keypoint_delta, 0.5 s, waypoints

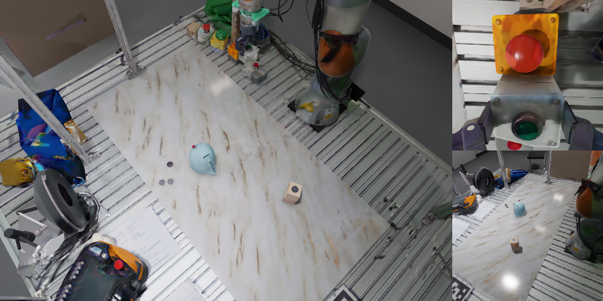R 120 1033 1048, 3 100 -2, 72 -1 69, 70. Camera 1121, 2 89 45, 100 -2 0

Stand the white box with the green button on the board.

R490440487525498528467500476
